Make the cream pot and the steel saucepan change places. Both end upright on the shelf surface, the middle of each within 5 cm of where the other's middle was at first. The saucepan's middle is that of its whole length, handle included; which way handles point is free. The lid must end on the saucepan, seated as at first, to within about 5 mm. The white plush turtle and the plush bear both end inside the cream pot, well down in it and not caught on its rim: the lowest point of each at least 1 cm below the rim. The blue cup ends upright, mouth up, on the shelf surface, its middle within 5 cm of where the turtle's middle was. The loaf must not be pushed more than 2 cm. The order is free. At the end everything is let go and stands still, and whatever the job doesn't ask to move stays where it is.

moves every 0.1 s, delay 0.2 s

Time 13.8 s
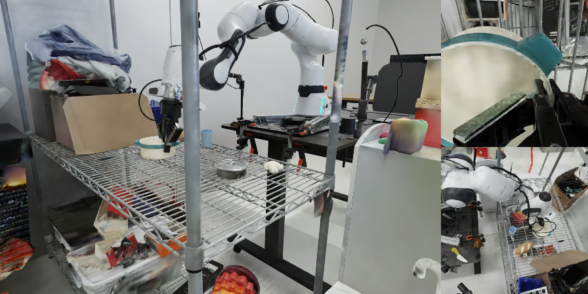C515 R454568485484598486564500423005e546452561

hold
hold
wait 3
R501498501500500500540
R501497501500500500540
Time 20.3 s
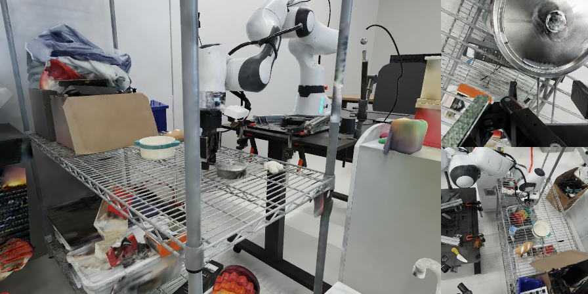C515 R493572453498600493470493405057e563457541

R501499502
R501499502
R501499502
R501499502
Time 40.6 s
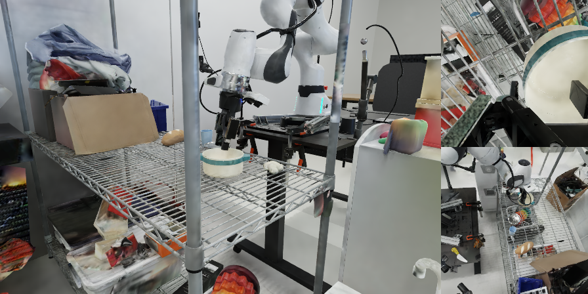C515 R504558464482598494534500406059e573429545

R585498492509453491513
R579501494509455491505
R560501499507464493500
R543500503506473495500
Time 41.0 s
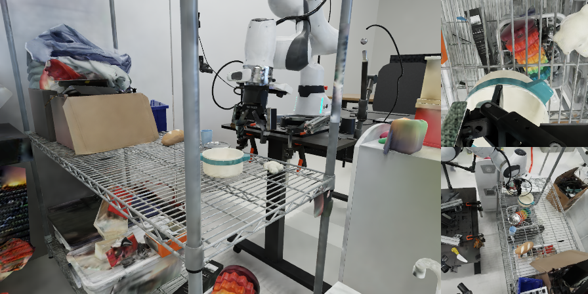C515 R527555456494600495571501430084e575424547

R523499508504483497500
R511499511504490498500
R505499512503494498500
R503499512503496499500
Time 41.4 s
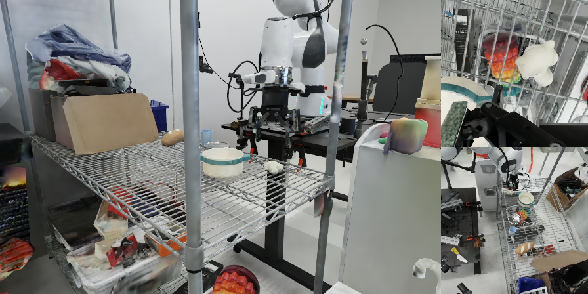C515 R540555453499600498586500449084e577424547

R504498511503496499500
R505498510503497499500
R505498508502497499500
R504498506
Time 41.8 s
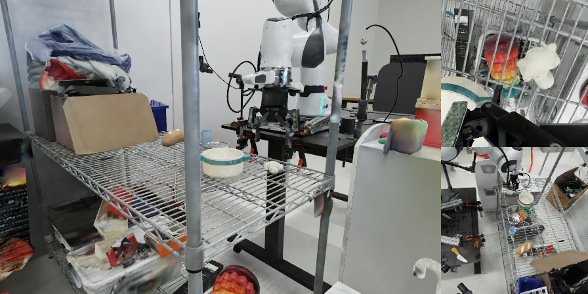C515 R540556455499600499587500452084e577424547

R503498504
R502498503
R501499501
hold
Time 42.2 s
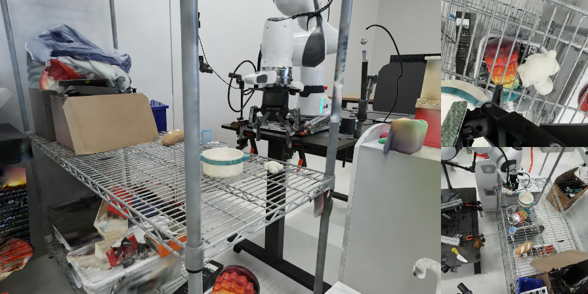C515 R541555456500600500589500454084e577423547

hold
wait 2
R500509498
R500517498
R500532497
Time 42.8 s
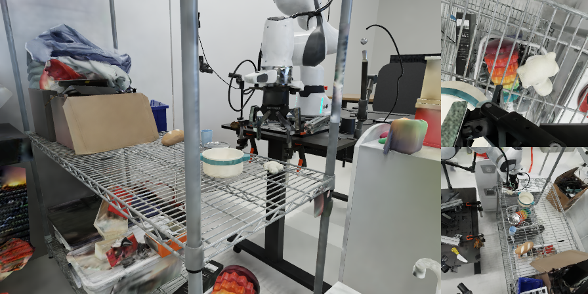C515 R541555457500600500589500454084e577423547

R500546494
R498549492
R496547489
R493540487498501502500
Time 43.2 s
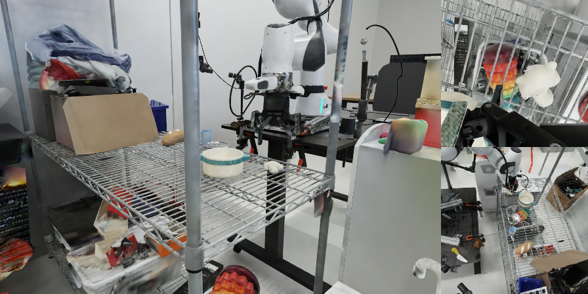C515 R542561459501600502589500454084e576425546

R492533485498500503500
R492523485497500503500
R493516485497500503500
R493511486497500503500
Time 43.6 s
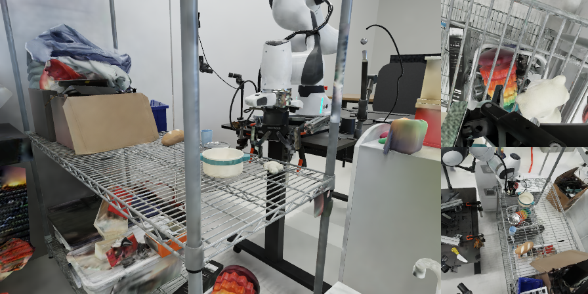C515 R543570459503600502588499453084e574431544

R493509487498500503500
R493508488498500503500
R493509488498500503500
R495509490498500503500
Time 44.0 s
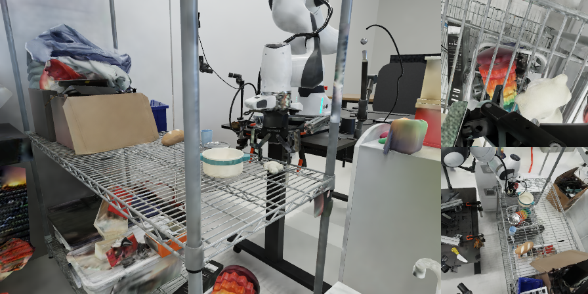C515 R543572458502600502588499453084e574432543

R496508493
R498505496
R498501499
R498498500
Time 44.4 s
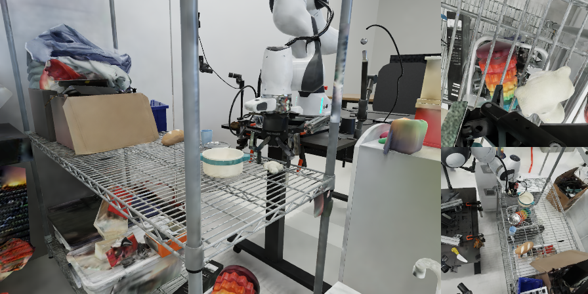C515 R542574456500600500589500454084e575435541

R499497501
R500497502
R501498502
R501498503
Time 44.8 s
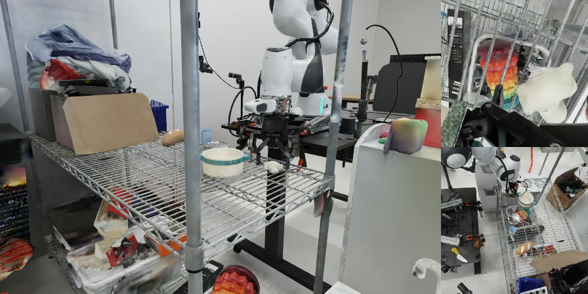C515 R541574455499600500589500454084e575435541

R501498503
R502498503
R502498503
R502498503
R502498503501500499460
R502498503501500499460
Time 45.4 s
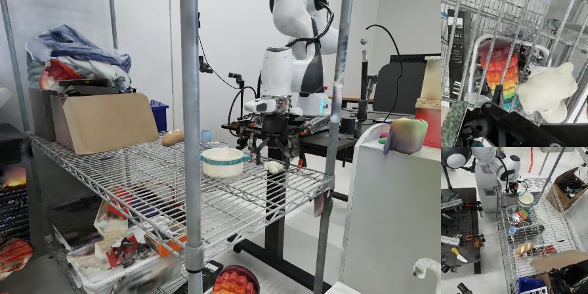C515 R541574455499600500588500453084e575435541

R501498503501500499460
R501498503501500499460
R501498502501500499460
R501498502501500499460
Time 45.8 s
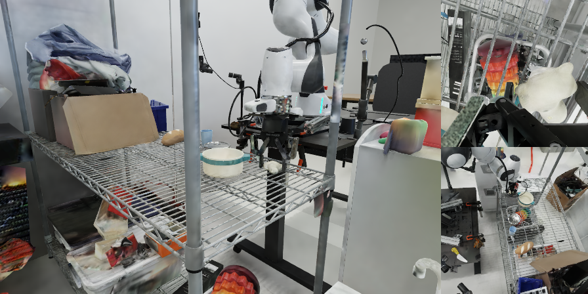C515 R541574455499600500588500453060e575435541

R501491502501500499460
R501483501500500499460
R502465500500500499460
R502451500
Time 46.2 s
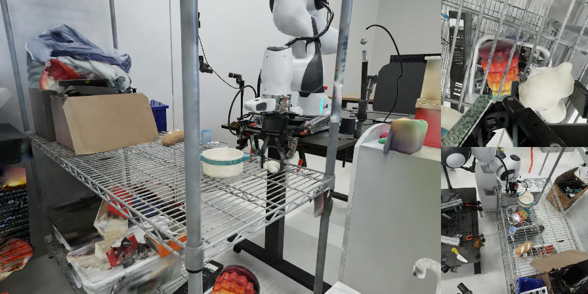C515 R541573455499600500588501453053e575434541

R503450501
R503456502
R504473502
R505489502
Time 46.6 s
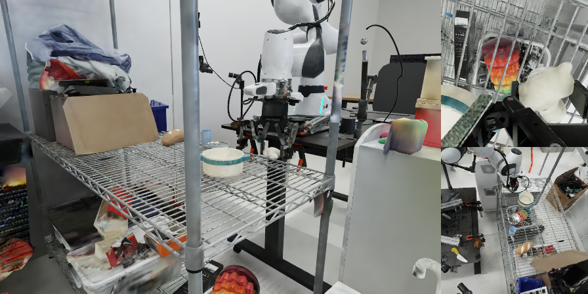C515 R540561455499600501588501453053e576428544

R505499501
R505503500
R504503498
R503502497
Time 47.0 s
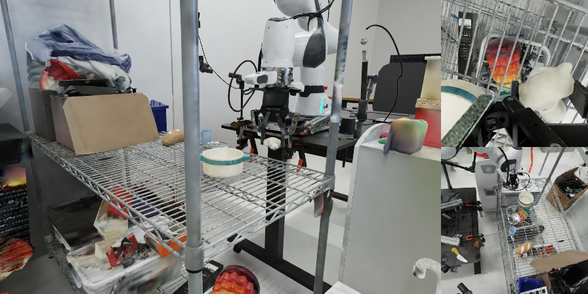C515 R540556456498600501588502453053e577424547

R502501496
R501501497
R499501497
R499501498
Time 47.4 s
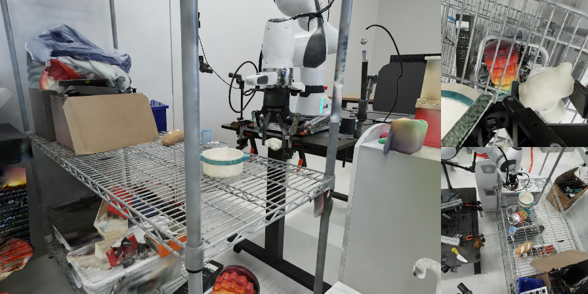C515 R541556456500600501588501452053e577424547

R498501498
R499501498
R499501497
R499501497
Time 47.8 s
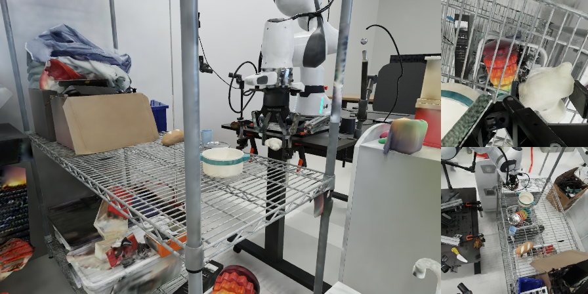C515 R541556456500600501588500453053e577424547

R499501497
R499501497
R499502498
R499502498
R499502498
R499502498
R500502499
R500501499
hold
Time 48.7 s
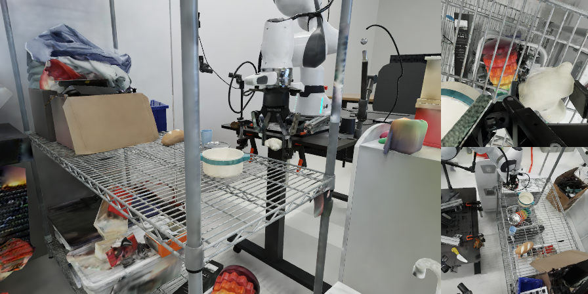C515 R541556456500600500588500453053e577424547

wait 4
R496494500
R491489500
R472487499
R453486500
R433490501
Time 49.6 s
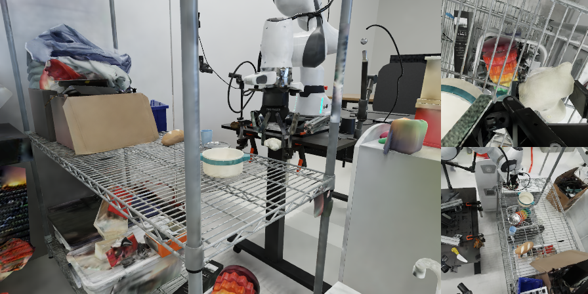C515 R540555454500600499588500453053e576424547

R420495501
R419501499
R424505497
R442506495
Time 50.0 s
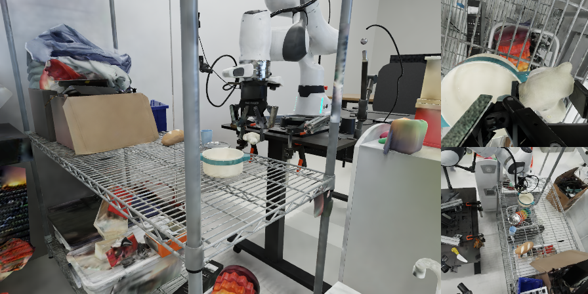C515 R521551454499600498588500453053e571428548

R458505494
R477504494
R490502495
R497500498
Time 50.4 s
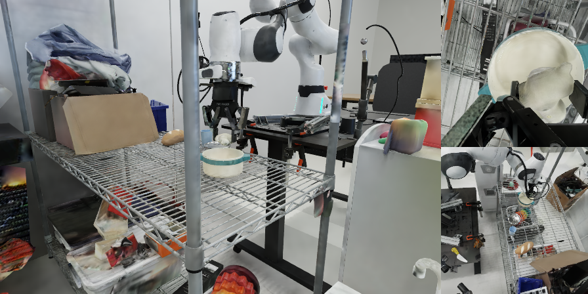C515 R503552454500600498588499453053e564438547

hold
R502498502
R501498502
R500499502
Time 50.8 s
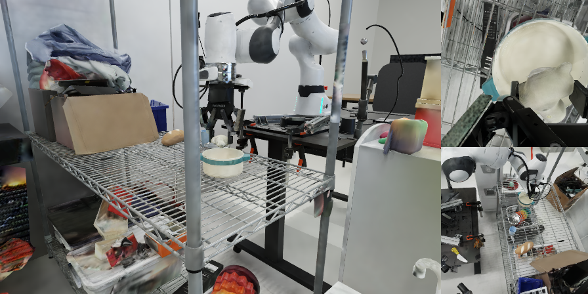C515 R502553453500600499588499453053e563441546

R499500502
R499501502
hold
hold
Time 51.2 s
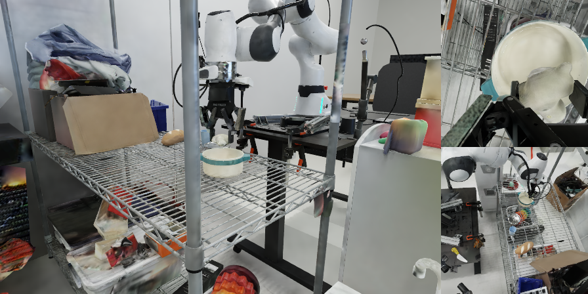C515 R502552453501600500588500453053e564442545

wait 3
R500506500
R500512501
R500524501
R499535501
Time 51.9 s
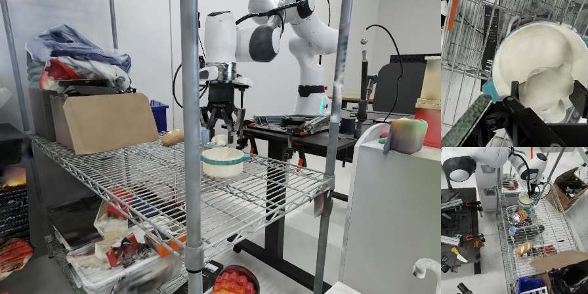C515 R502553453501600501588500453053e564442545

R498537499
R496536496
R496529494497500502490
R495522493497500502490
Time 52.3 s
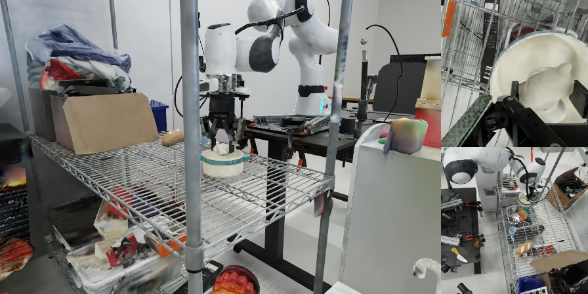C515 R503561455502600502588500453053e563446544

R495513493497500502490
R495506493498500502490
R495502493
R496500494
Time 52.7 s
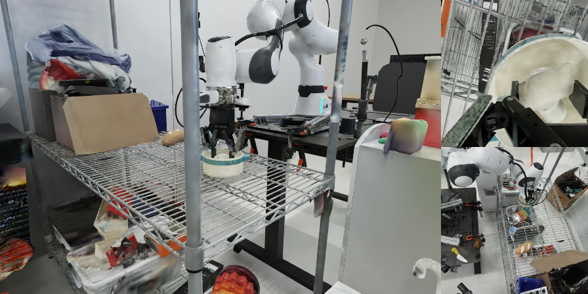C515 R503568455502600502588499453053e562450543

R497501495
R497501496
R497502497
R497502498
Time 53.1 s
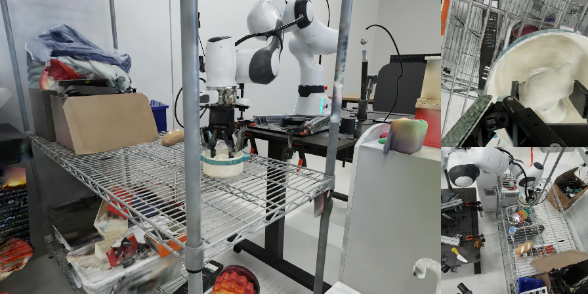C515 R502568454501600502588500453053e563451543

R498501499
hold
hold
hold
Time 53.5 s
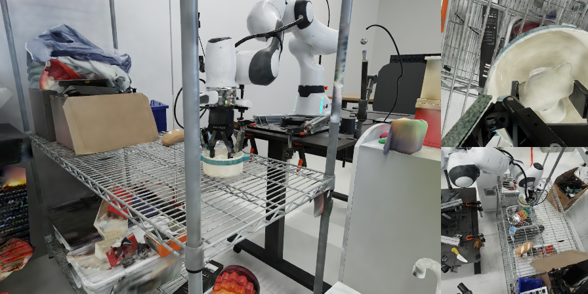C515 R502569454500600500588500453053e562451543

hold
hold
R500500500500500500517
R500499500500500500517
R500500500500500500517
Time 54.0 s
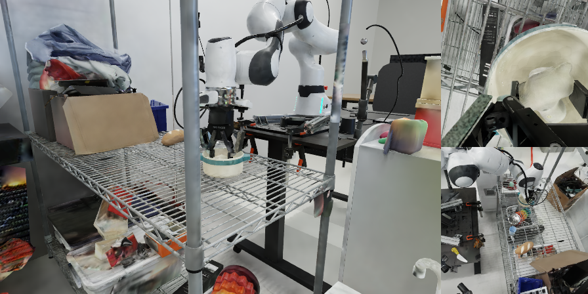C515 R502569454500600500588500453053e562452543

R500500500500500500513
R500492501
R500484501
R500467503
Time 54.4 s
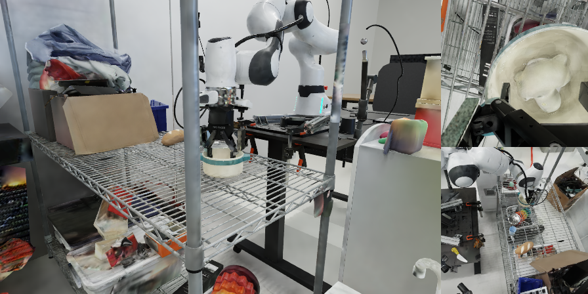C515 R502568454500600500588500453070e563451543

R501452506
R500447526
R500449547502501498500
R499463575503501497500
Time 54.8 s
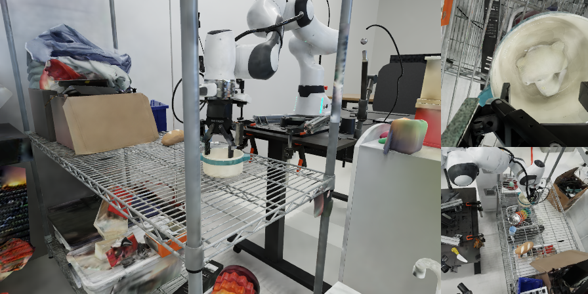C515 R500562452498600498588501453070e563448544

R497476594503501497500
R498486603502500497500
R500492606
R503493605500500498500
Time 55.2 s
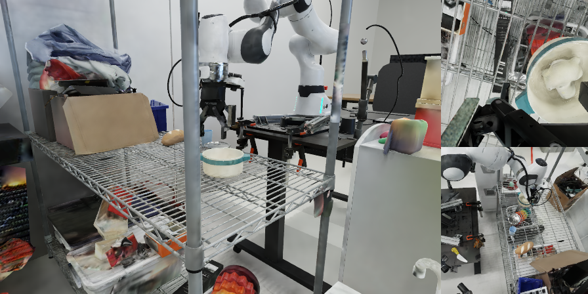C515 R494552467498600499587502452070e562434552

R505492602
R506491600500501498500
R506490598
R505489591
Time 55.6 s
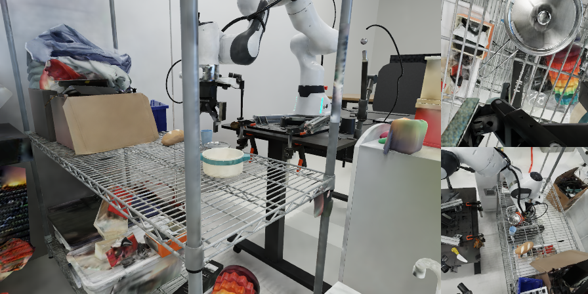C515 R488553495498600501587502451070e560422564

R505490584
R508490565
R510491548
R513492527
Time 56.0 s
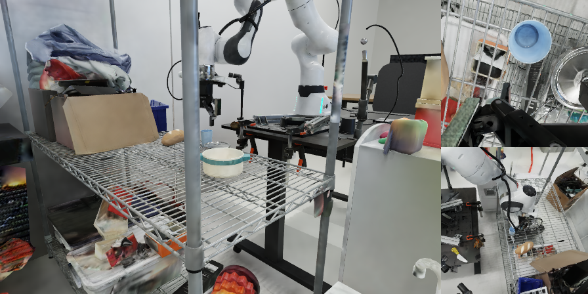C515 R485552521499600502587502450070e560414574

R514493513
R514494505
R512494503
R510494502
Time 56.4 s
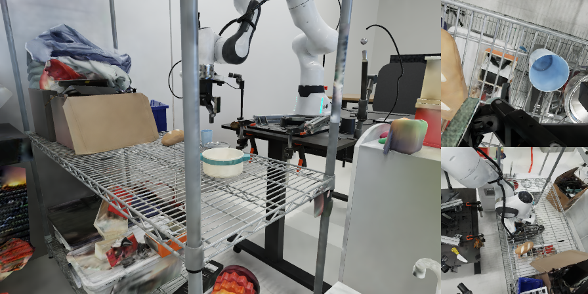C515 R485552530499600502587502450070e561411578

R507495501
R504497500
hold
hold
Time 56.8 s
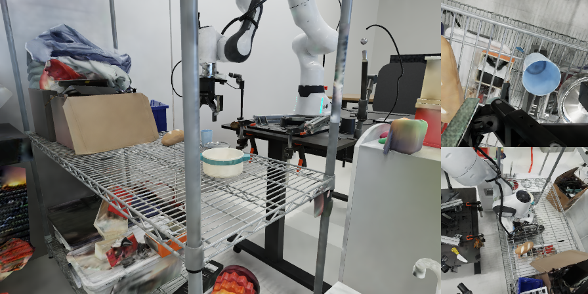C515 R487550531500600501587501451070e563409579

R498502500
R498502500
R498502500
R498502500
R498502500
R498502499
R498502499
R498502499
R498502499
R498509498500501500514
R499516497500501500514
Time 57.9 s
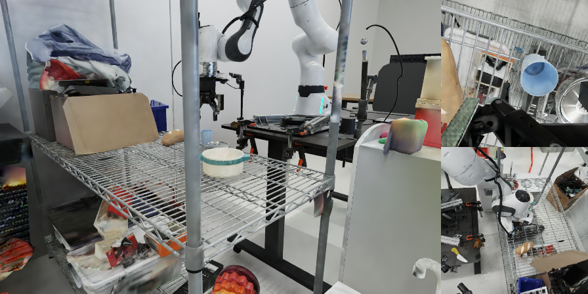C515 R488550531500600500587500451070e563409579

R499528496500501500511
R499538496
R498538496
R497535496
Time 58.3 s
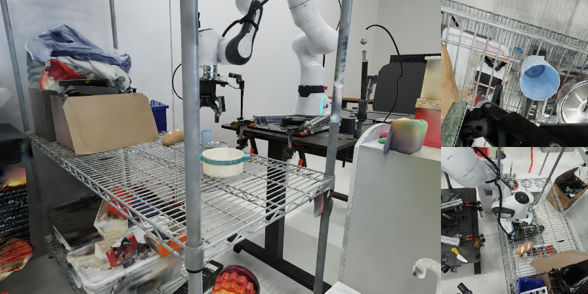C515 R488554531500600500587500451084e562411578

R495528497
R494522497
R494513498
R494507498
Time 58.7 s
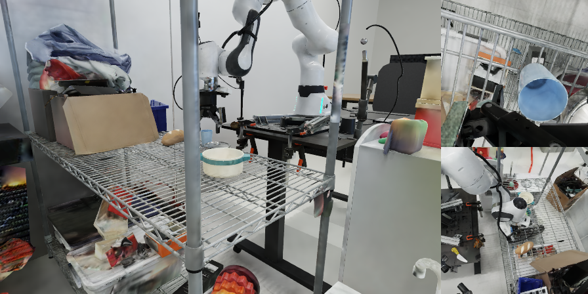C515 R489564530501600499587499450084e557416576

R495503499
R495501499
R496500500
R497500500
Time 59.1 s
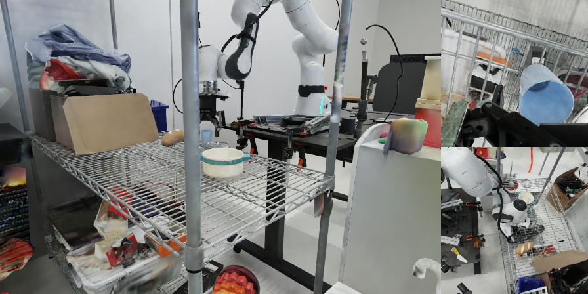C515 R488566530501600499587499450084e556418575

R497501500
R498501501
hold
hold
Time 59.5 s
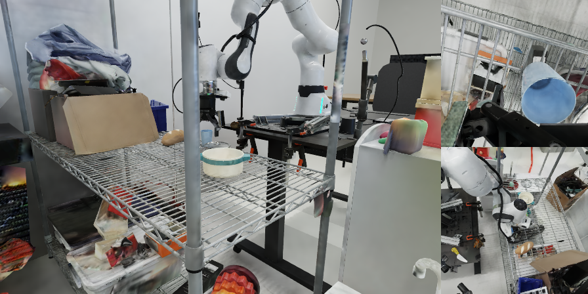C515 R488566529500600499587499450084e556418575

hold
hold
hold
hold
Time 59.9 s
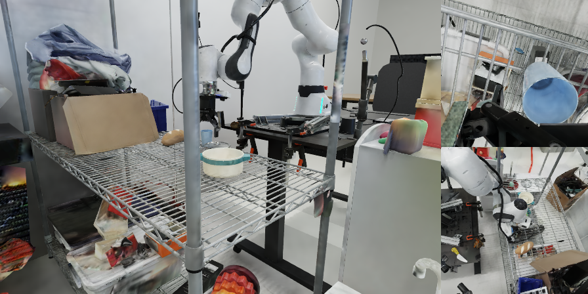C515 R487567530500600500587500450084e556419574

hold
hold
R501499500500500499460
R501499500500500499460
R501499500500500499460
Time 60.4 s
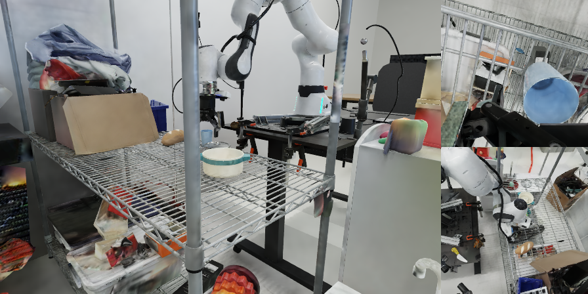C515 R487567530499600500586501450083e556419574

R501500500500500499460
R501500500500500499460
R501499500500500499460
R501492500499500500460
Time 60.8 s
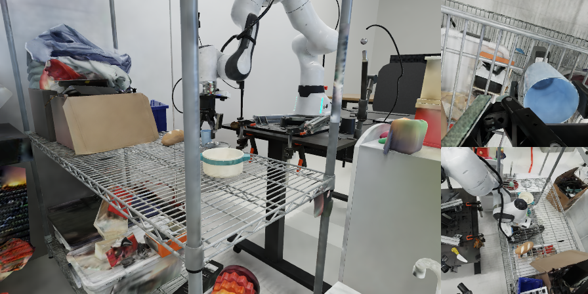C515 R487567530500600500586501450052e556419574

R501485500499500500460
R501478500499500500460
R502471500
R503475501
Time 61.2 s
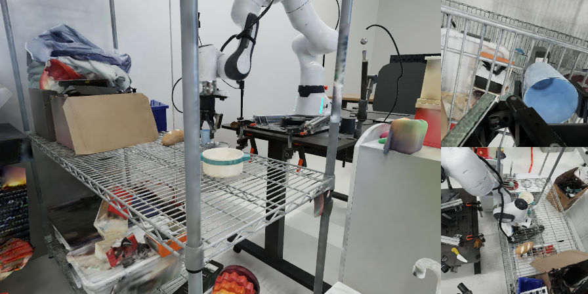C515 R487566530500600501586501450048e556418574

R504481501
R506488502
R507493502
R508495502
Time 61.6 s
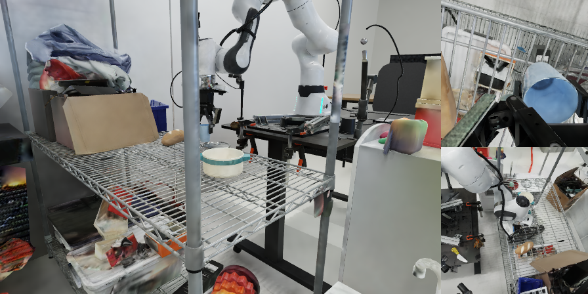C515 R486561529499600501586501450048e558416575

R508495502
R507495502
R505495501
R503496501
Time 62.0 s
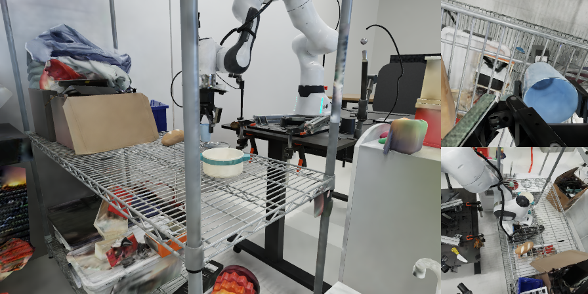C515 R487560529500600501586501450048e558415576

R501498500
hold
hold
R498502499
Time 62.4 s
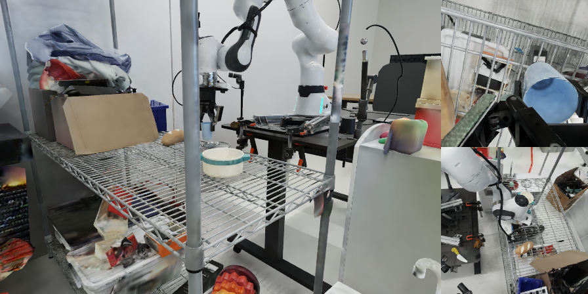C515 R488559530500600500586500449048e559414577

R498501499
R498501499
R498501499
R498501499
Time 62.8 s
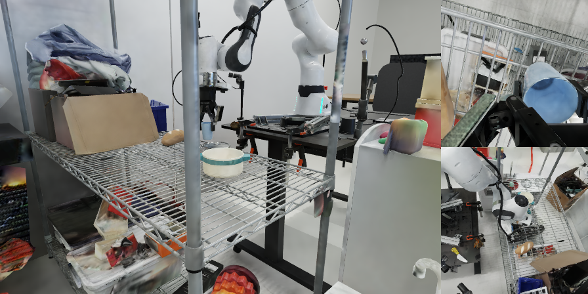C515 R488559530500600500586500450048e559414577

R498501499
R498501499
R498494499
R498487499
R504477490
R511469483
R526471466
